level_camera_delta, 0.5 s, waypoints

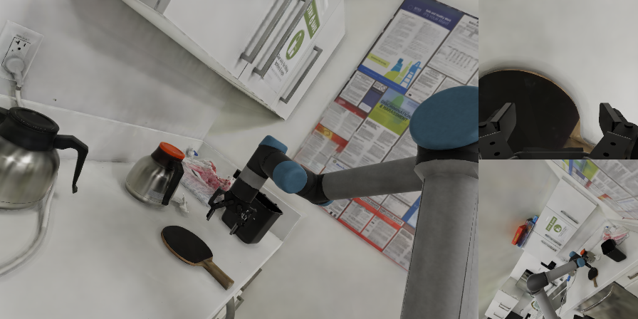R 153 336 848, 0 100 -1, 100 0 -4, 74. Camera 430, 11 16 98, 84 -55 0

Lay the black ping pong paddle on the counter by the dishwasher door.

R539512406501394500500
